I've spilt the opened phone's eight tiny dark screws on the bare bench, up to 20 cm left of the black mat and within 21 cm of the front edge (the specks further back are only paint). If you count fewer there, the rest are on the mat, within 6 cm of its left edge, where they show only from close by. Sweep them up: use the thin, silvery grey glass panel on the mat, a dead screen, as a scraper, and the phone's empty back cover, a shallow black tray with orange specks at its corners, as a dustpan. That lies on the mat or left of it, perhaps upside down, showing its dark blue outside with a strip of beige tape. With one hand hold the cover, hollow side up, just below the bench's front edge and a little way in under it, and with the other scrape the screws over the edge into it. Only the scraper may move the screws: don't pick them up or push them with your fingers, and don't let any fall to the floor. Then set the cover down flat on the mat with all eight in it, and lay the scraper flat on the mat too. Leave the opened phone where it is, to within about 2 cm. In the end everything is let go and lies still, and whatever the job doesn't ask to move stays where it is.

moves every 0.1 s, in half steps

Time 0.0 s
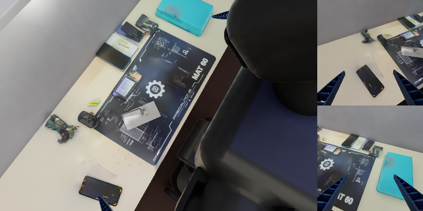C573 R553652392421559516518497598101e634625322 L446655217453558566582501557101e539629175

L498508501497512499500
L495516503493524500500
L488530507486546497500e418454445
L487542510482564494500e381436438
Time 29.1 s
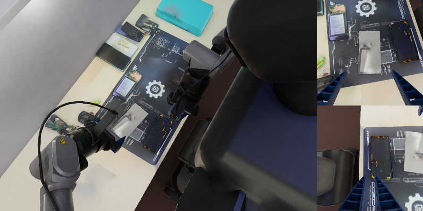C573 R515691288474585454413500550018e582630365 L457691279534584542577501436095e463605198

R496492505
R499498506
R499498506
R498498504
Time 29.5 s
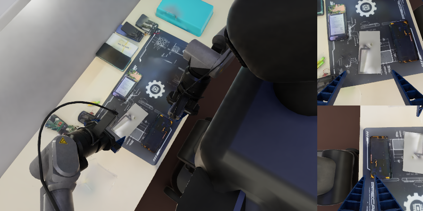C573 R515690289474585455414500550018e581630365 L457691279534584542577501436095e463605198

R499500503
hold
hold
hold
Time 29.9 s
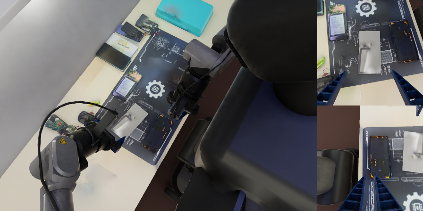C573 R515690289474585455414500550018e581629365 L457691279534584542577501436095e463605198

hold
hold
hold
hold
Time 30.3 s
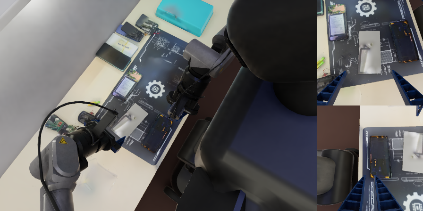C573 R515690289474585455414500550018e581629365 L457691279534584542577501436095e463605198

hold
hold
hold
hold
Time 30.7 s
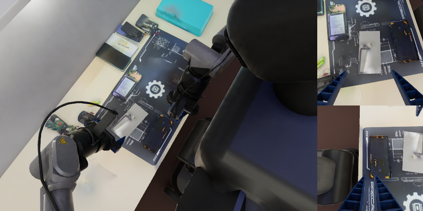C573 R515690289474585455414500550018e581629365 L457691279534584542577501436095e463605198

done
